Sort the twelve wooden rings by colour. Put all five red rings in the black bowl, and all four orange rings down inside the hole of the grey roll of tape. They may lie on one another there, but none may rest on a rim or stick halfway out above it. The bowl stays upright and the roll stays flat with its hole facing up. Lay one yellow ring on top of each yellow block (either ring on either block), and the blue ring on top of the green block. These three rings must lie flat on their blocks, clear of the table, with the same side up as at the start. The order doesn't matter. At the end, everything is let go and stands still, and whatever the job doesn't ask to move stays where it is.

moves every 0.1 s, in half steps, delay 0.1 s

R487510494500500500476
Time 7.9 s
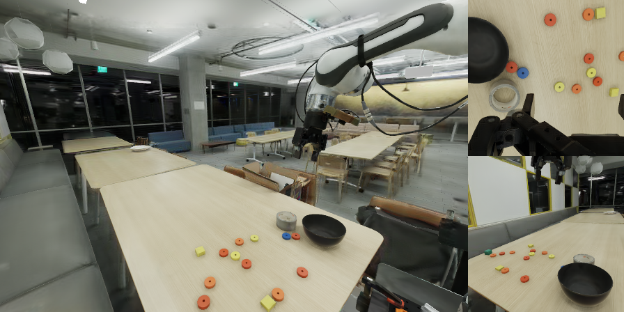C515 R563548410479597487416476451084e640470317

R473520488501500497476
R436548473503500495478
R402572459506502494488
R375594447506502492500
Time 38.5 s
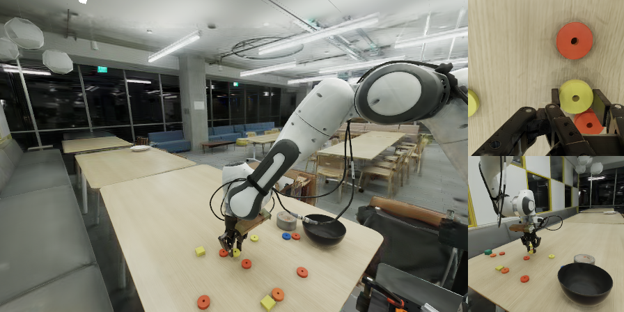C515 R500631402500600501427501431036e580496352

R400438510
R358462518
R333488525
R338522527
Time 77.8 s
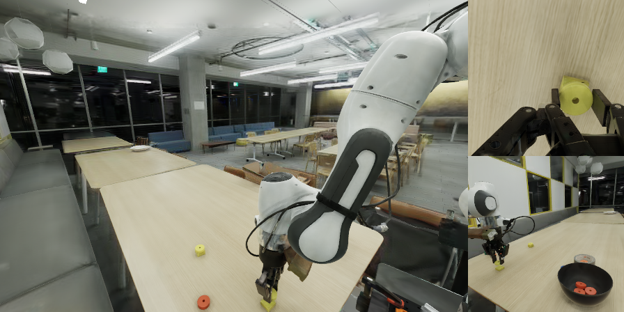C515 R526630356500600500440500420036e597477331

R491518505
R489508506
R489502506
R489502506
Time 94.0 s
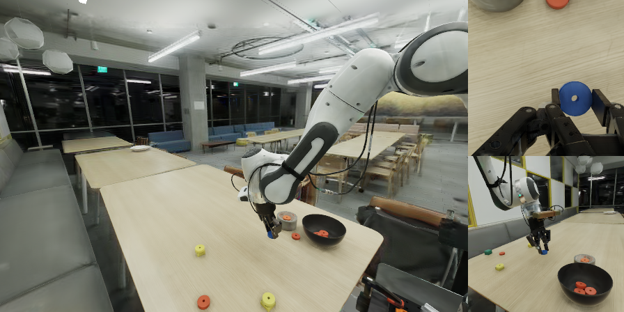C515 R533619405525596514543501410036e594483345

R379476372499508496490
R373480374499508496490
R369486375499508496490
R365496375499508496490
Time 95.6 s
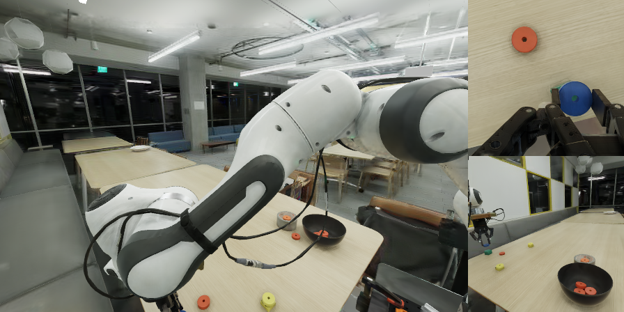C515 R468624335525596514543502410036e561508327

R484540501499508496490
R488522502499508496490
R490512501499508496490
R492510501499508496490
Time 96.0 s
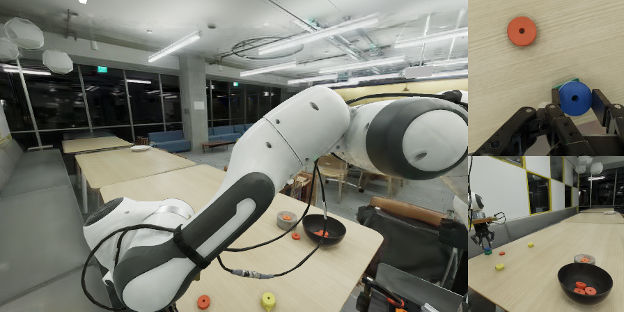C515 R467628335525596513543501410036e559513328

R496510501499508496490
R498512501499508496490
R497512499499506496490
R497510499
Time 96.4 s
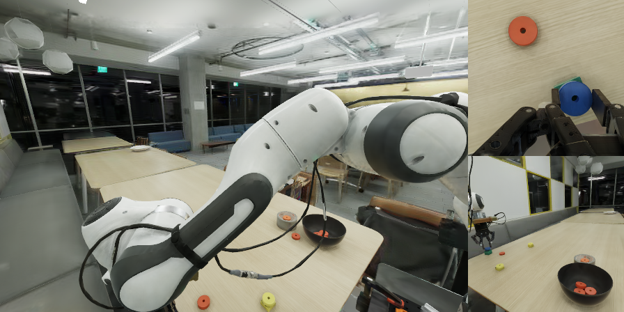C515 R466628336527595513541501409036e558514328

R497506497
hold
R499498498
R501496497
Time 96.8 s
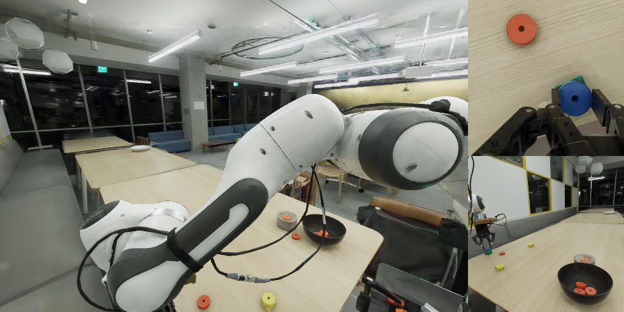C515 R466630336528595512540500408036e557516328

R502496499
R504496499
R504498499
R504498501
R504498501
R504498501
R504498501500500500517
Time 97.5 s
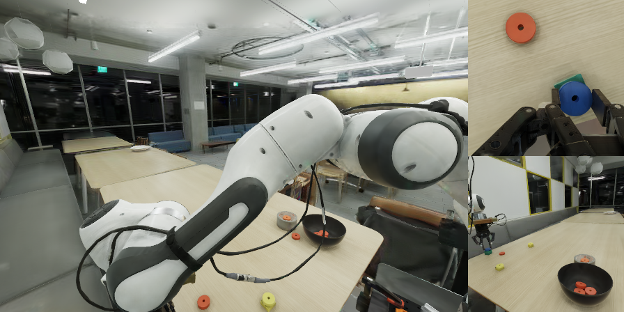C515 R466629335527595512540500408036e557516328

R504496501500500500517
R504482501500500500525
R504468501500500500518
R512454517497500505509
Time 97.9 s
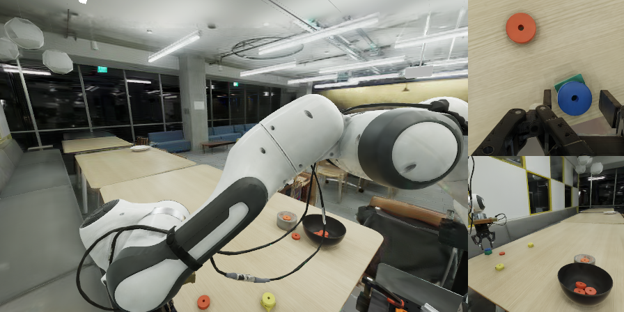C515 R466628336527595512540500408060e558515329

R521444531496500512500
R545462571487498525500
R566482602481498538500
R583518614480496541500
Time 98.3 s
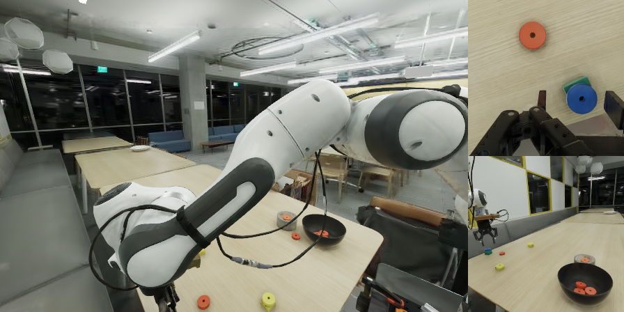C515 R466623343518598508539500408061e563507333

R592544610482496540500
R573562566489496529500
R550570523494494519500
R522556490498494511500
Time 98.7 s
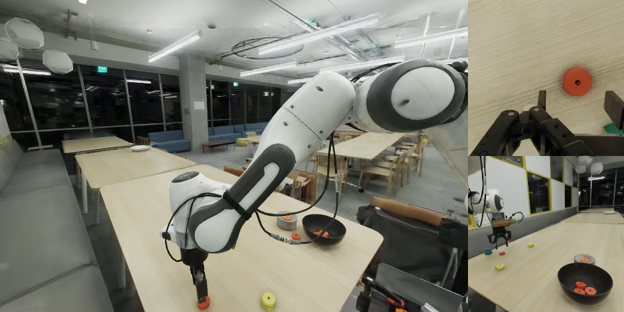C515 R478632360503600500537499407061e571499342

R501540478498494507500
R490522484500494506500
R485512494502494506500
R485508499502496506500
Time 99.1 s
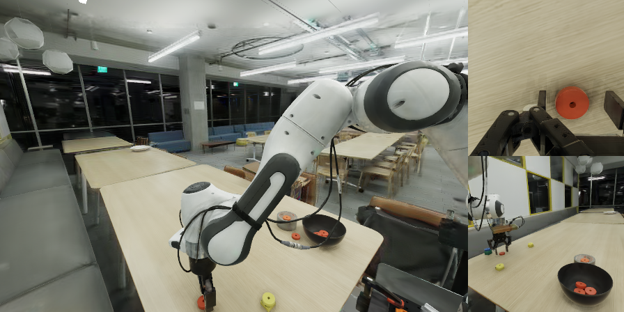C515 R480636357502600499538499408061e572499343

R487506500502496506500
R487506500502496506500
R487508500502496506500
R490508501
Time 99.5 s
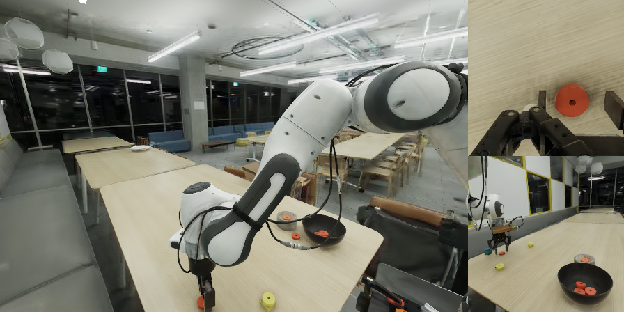C515 R479636357501600500538499408061e571500342

R494508502
R497504505
R499502504
R499500504
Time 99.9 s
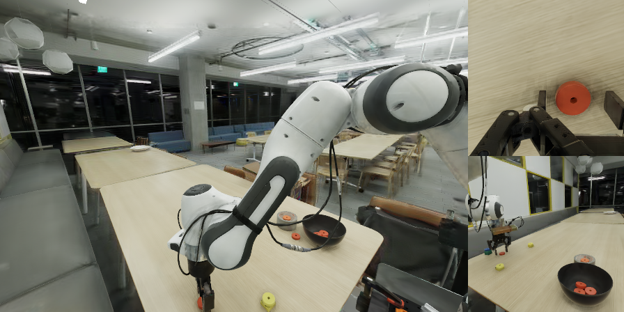C515 R478637357500600500540500408061e571500342

hold
hold
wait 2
R498498501500500500460
R498498501500500500460
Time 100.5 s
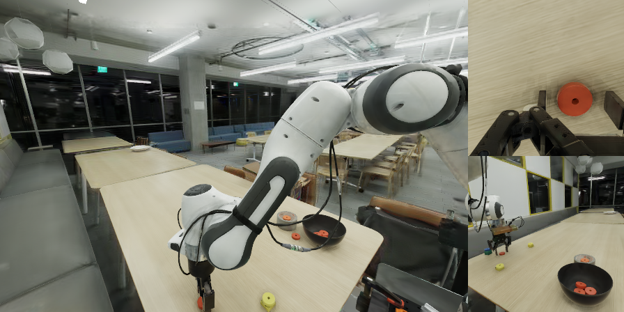C515 R478637357500600500540500408058e571500342

R498498501500500500460
R498496501500500500460
R498480501500500500462
R498464501499500498465
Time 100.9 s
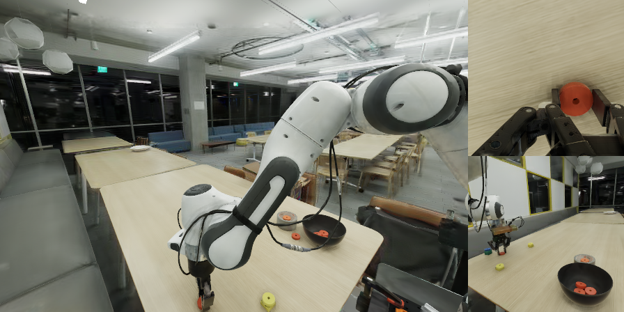C515 R478637357500600500540500408036e571500342

R520438514499500498465
R544414525499500498465
R591402550
R632400567
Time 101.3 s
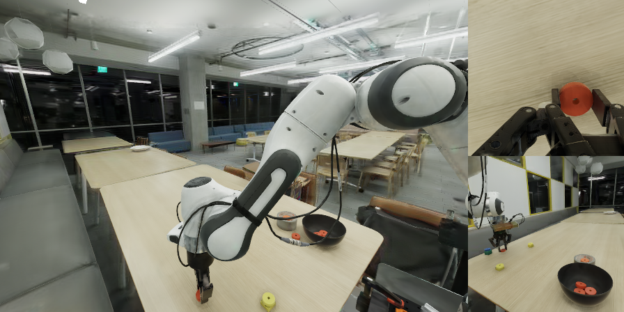C515 R478629362498600502540502409036e576495342

R665410577496502495490
R681422578496502495490
R686434575
R684442571
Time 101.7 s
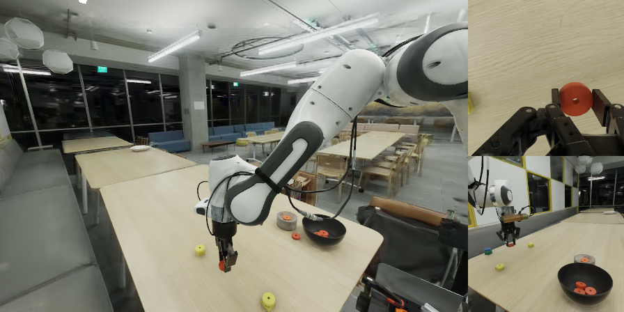C515 R499618377499600501540501408036e589485343

R682448570
R678454571
R674460572
R670464573
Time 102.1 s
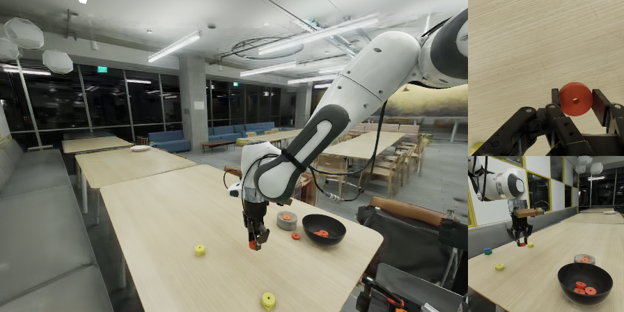C515 R523613391501600500540500408036e603477341

R667470575
R665474575
R661480577
R658486575
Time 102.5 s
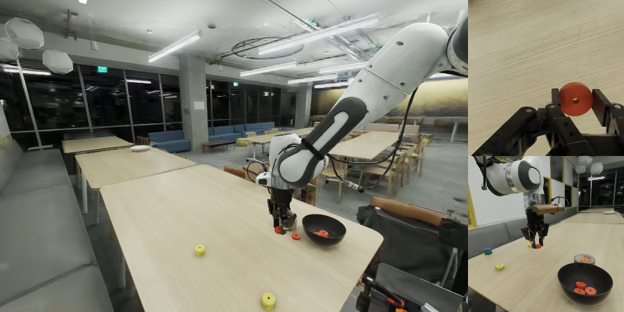C515 R548610406501600500539500408036e613474339

R655496577
R653504577
R648518577
R644532578
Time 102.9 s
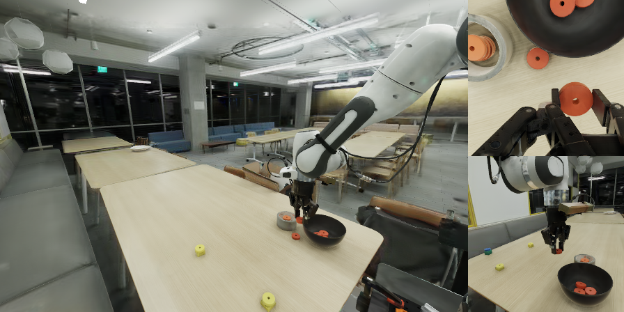C515 R572610420501600500539500408036e618473341

R625556570
R606578564
R569594542
R537600528
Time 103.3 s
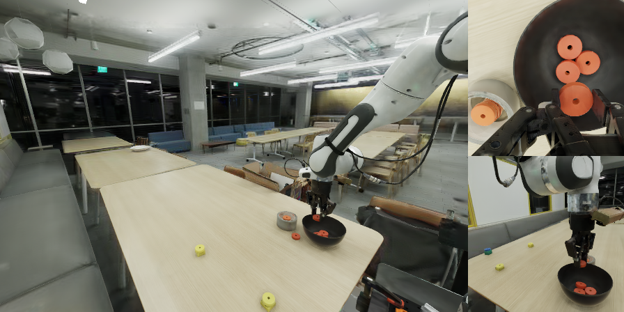C515 R591618430500600501539501408036e619475347

R512582517
R498562511
R493536511
R491516510
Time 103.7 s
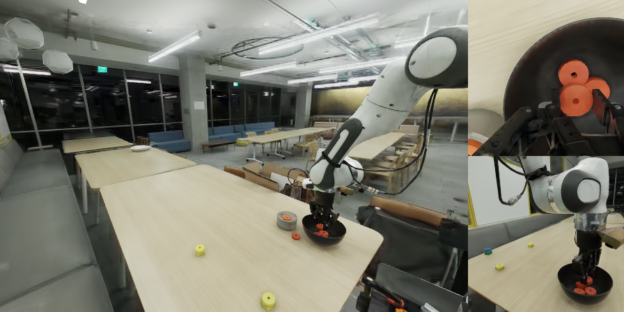C515 R594629431501600500540500408036e616479354

R490504508
R489500506
R491500503
R492502501
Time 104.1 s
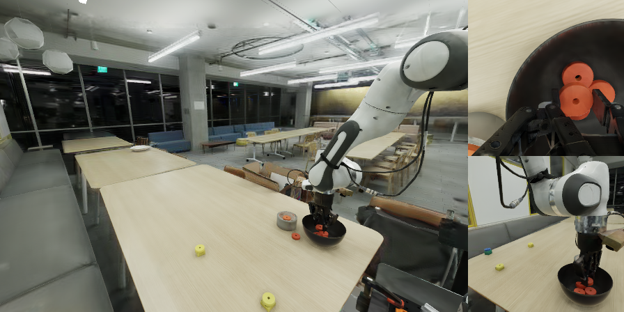C515 R593629432501600500540500408036e615480356

R494502500
hold
hold
hold
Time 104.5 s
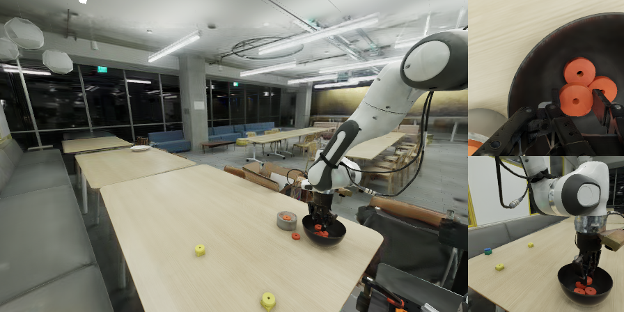C515 R593629432500600500540500408036e615480356

hold
hold
hold
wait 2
R500500500500500500514
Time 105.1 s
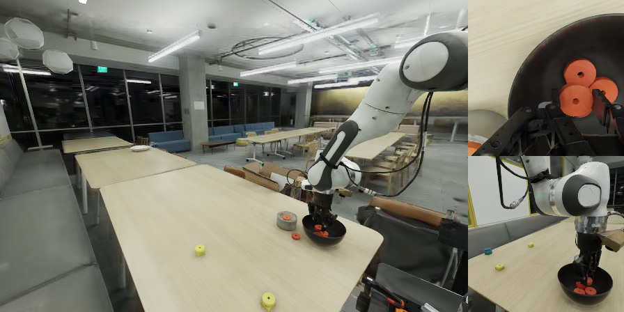C515 R593629432500600500540500408036e615480356

R500498500500500500512
R500482500500500500512
R500464500500500500506
R490428495503496495500
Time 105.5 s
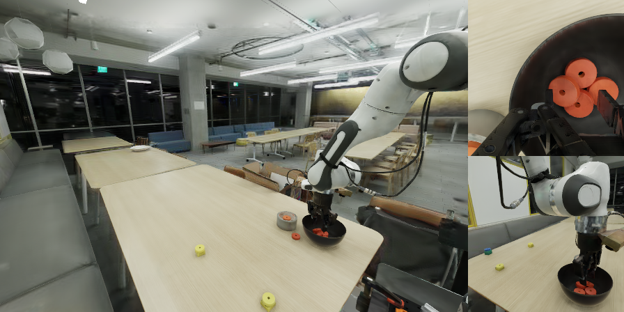C515 R592629433500600501540501408048e615479355

R483396487505494490500
R445388468515484470500
R449408462518486471500
R417420448528480457500
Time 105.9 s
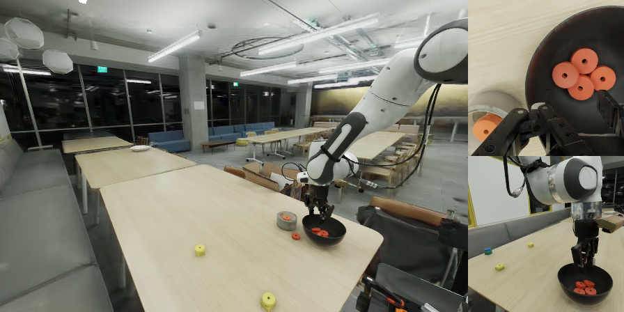C515 R586617433508599506547501412048e616476349

R402454440533476447500
R385478440540470436500
R386514456540472442500
R398546479538478451500
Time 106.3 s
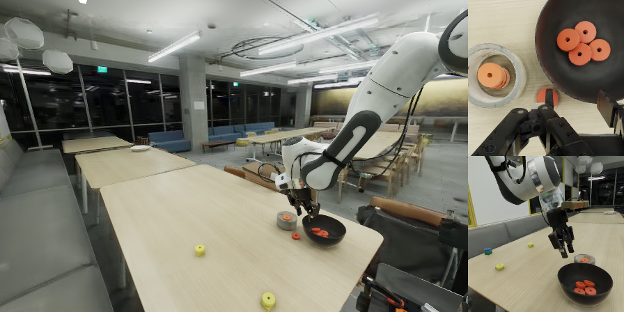C515 R568612422532592525561500421048e610476344

R446580516527488468500
R487602542516496480500
R522598560511502488500
R536586564509502495500
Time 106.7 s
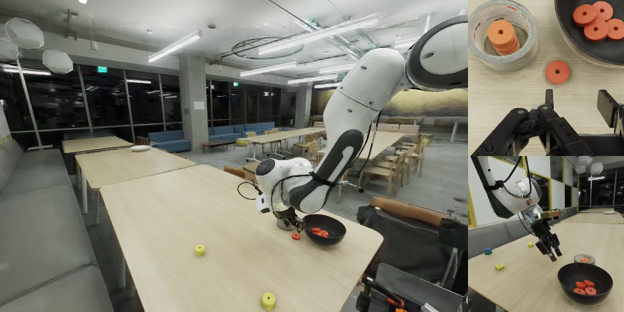C515 R562624421542584534566497424048e599482349

R534566556508502499500
R529550547509500501500
R516532535509500501500
R509520527509500501500
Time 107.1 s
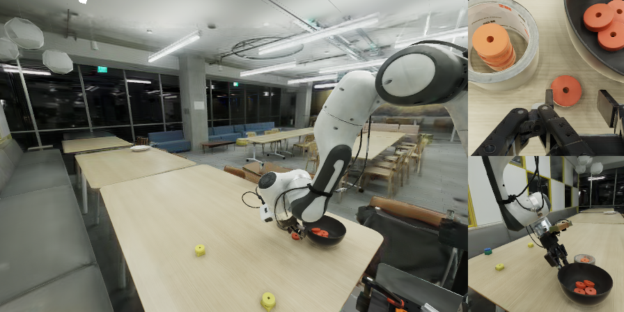C515 R567634427543584534565497424048e594487355

R503508520509498501500
R501502516509498501500
R501498515507498502500
R503498514507500502500
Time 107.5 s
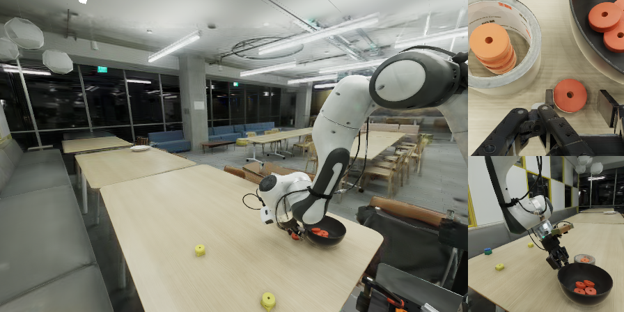C515 R567635428543583534565497424048e593489357

R503498514507500502500
R502498512507500502500
R503498509506500500500
R502500506
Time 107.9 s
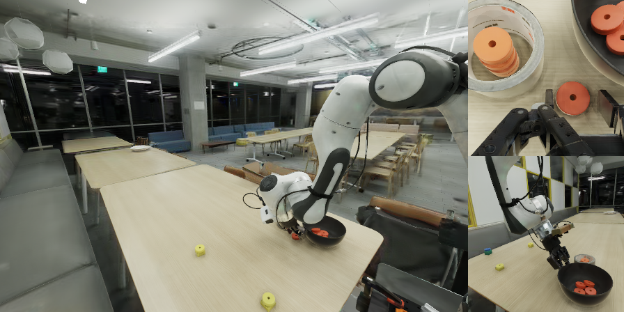C515 R567635429543583536565499424048e593489357

hold
hold
hold
hold
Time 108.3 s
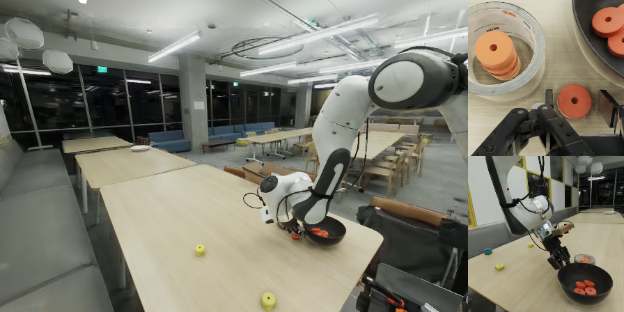C515 R567635429543583537565500424048e593489357

hold
hold
hold
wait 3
R500500500500500500460
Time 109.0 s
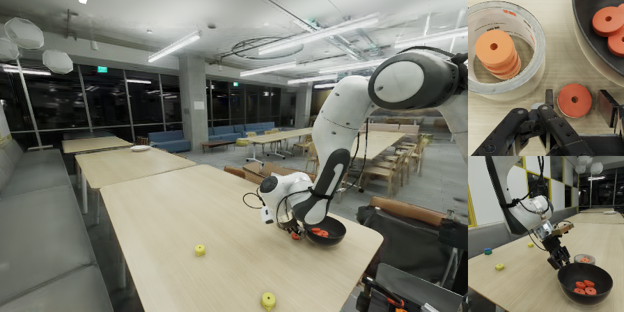C515 R567635429543582537565500424048e593489357

R500502500500500500460
R500502500500500500460
R500502500500500500465
R497494497500500500465
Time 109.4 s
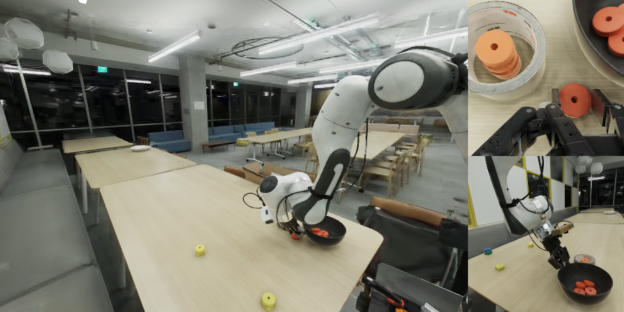C515 R567635429543582537565500424035e593489357

R494486494500500500465
R482464483
R472442474
R463406458
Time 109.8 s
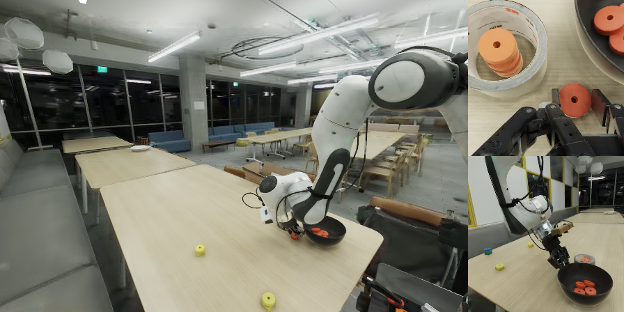C515 R565634429542582538566501425035e594488355

R461376446
R496358444492500503490
R537352445487500506490
R600378458479500518490
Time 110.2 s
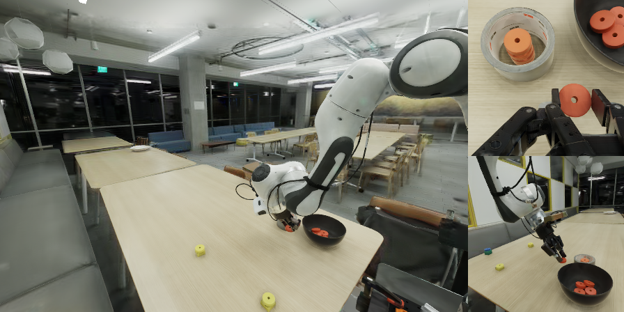C515 R559618425541583538565502424035e600481348

R646404470471500527490
R673450482465500533490
R677486487465500539490
R652536487469498538490
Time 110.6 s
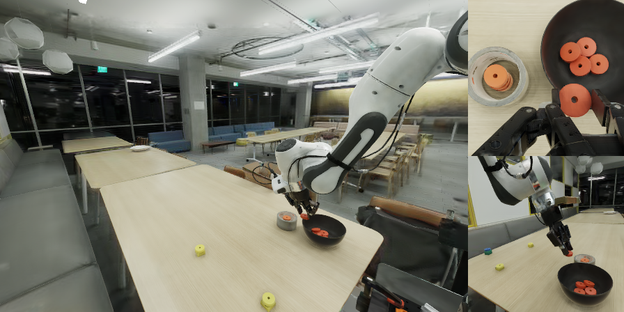C515 R581608426531592525564499423035e615474341

R619574485474496534490
R568594481482496523490
R530602482490496514490
R502584487494496508490
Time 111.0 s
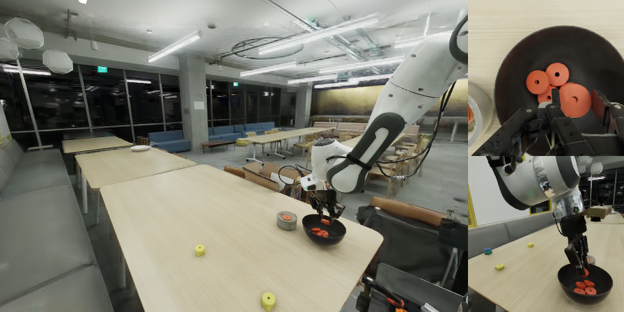C515 R597619425519597516564500423035e621473343

R492566490495496504490
R494538496
R496516501
R496502506
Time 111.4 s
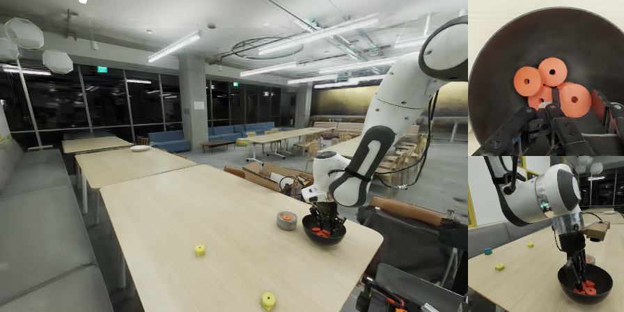C515 R597628423518597514565499424035e617476348

R496496506
R497496503
hold
hold
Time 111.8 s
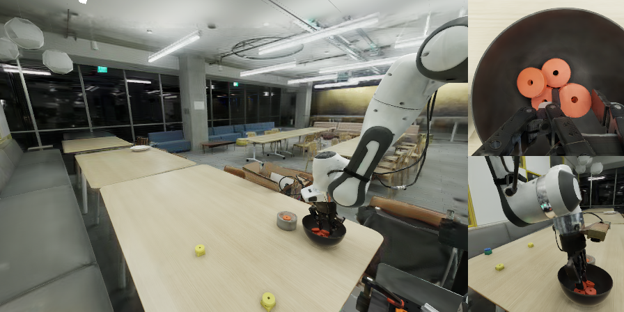C515 R596628424517597514565500424035e616476349

hold
hold
R499500498501500502514
R499498498501500502512
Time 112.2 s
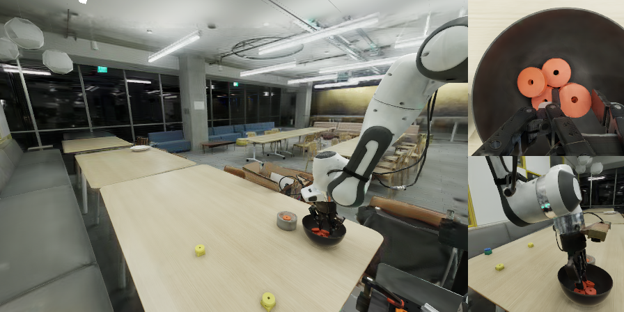C515 R596627425517598514565500424035e616476349

R501482497500500500512
R501464496500500500506
R501420496
R502382493
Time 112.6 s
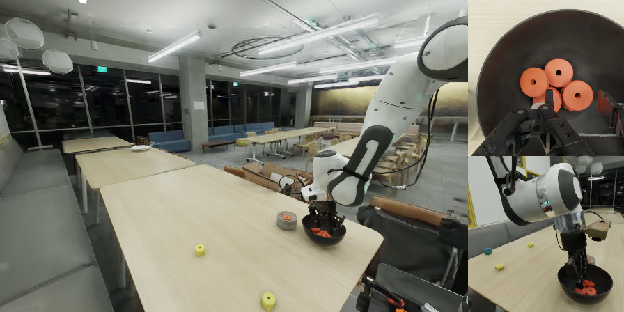C515 R596625425516598515565501424048e618475346

R506364492
R505364490
R506394485497500499537
R507424483497500499537
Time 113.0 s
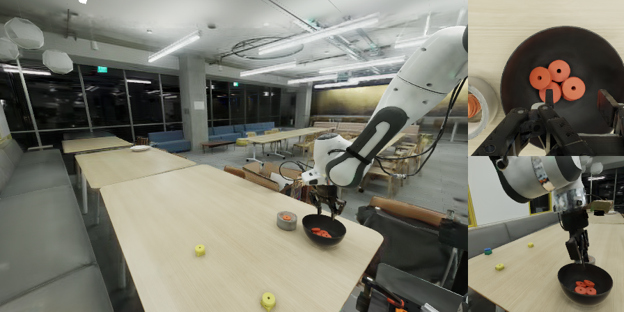C515 R596607426516598516565502424050e625471336

R505458484497502499535
R504480486497502497525
R504494486497502497516
R504498486497502497507
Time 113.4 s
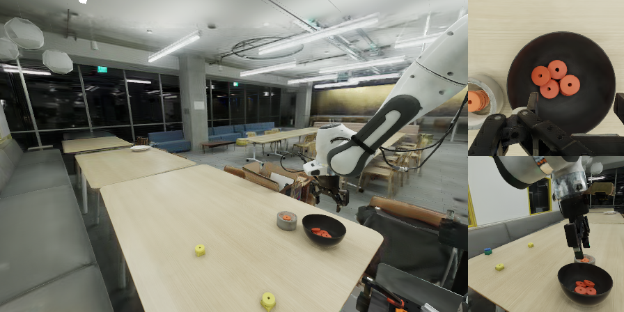C515 R596602426515598516565502424085e629470331

R504498486
R504498486
R502496489
R499496492
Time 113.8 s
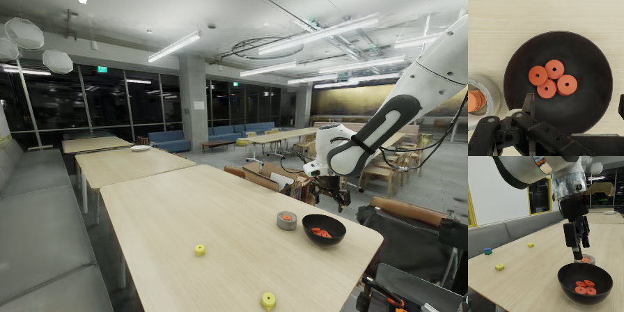C515 R596603425516598514565500424084e629470331

R498496494
R499496496
hold
hold
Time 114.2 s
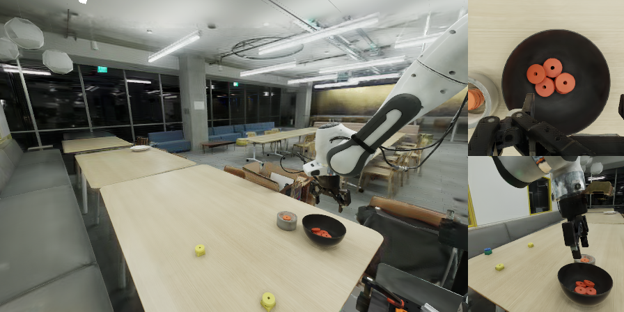C515 R596602424517598514565500424084e629470330

hold
hold
hold
hold
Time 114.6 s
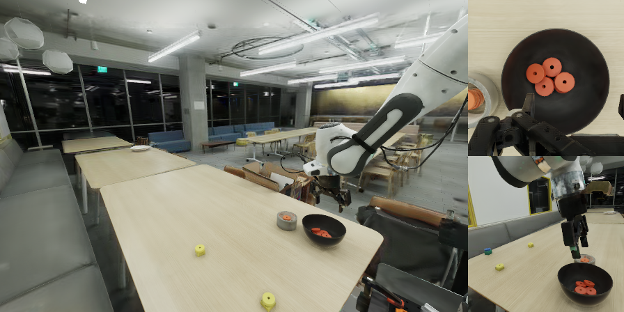C515 R596602424516598514565500424084e630470330

hold
hold
hold
hold
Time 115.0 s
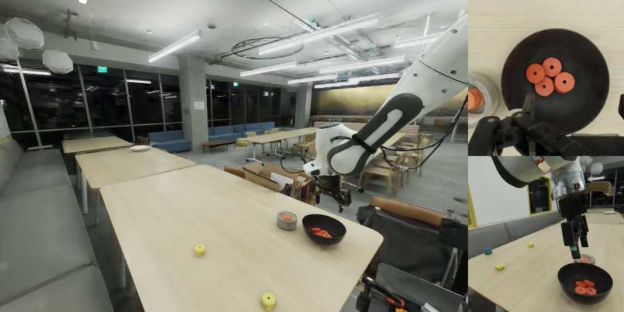C515 R596602424517598514565500424084e630470330

hold
hold
hold
hold
